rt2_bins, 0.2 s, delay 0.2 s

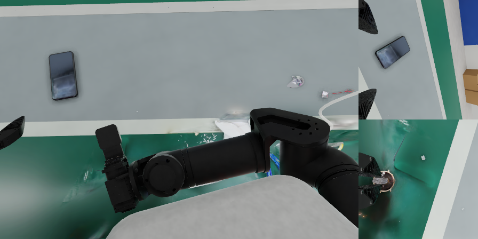R 245 162 42, 21 8 -97, 33 -94 0, 11. L 383 438 207, 76 -31 -57, -38 -93 1, 92. Camera 153 28 851, 30 0 -95, 0 -100 0

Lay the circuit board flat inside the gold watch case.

0 130 129 121 128 128 128 255 128 128 128 128 128 128 0
